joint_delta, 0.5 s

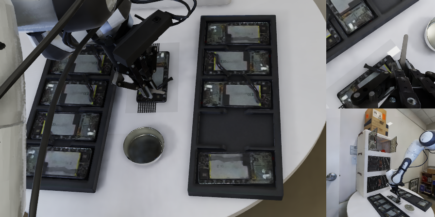R joints -4 52 6 -100 -32 132 -27, 568 -35 47, -22 -33 -92, -81 59 -2, 10. Camera 0 -207 864, 53 14 -83, 8 -99 -12

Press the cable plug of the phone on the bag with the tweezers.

R319352566175505835429490
